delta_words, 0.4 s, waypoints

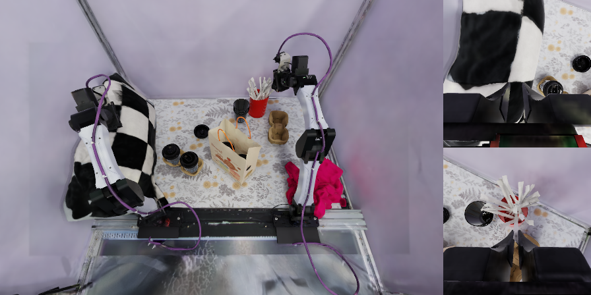R 243 691 766, -38 54 75, 89 -1 45, 5. L -449 645 503, -22 71 67, 95 0 31, 24. Camera 957, -2 86 51, 100 2 0

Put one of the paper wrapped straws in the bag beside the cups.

R right 26 up 107 near 66 tipaway 5 tipleft 1 close 3 L right 0 tipaway 0 close 1
